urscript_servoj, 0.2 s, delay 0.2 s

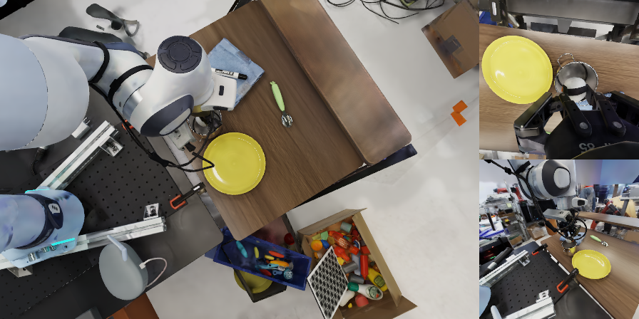R joints -12 15 14 -143 -11 157 4, 464 33 112, -2 -1 -100, -14 99 -1, 34. Camera 429 -213 906, 7 12 -99, 86 -52 0
servoj([-0.2036, 0.2613, 0.2474, -2.4978, -0.1902, 2.7451, 0.0756])
rq_move(154)

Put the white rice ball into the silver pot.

servoj([-0.1921, 0.2593, 0.2516, -2.5135, -0.2031, 2.7728, 0.0669])
rq_move(254)
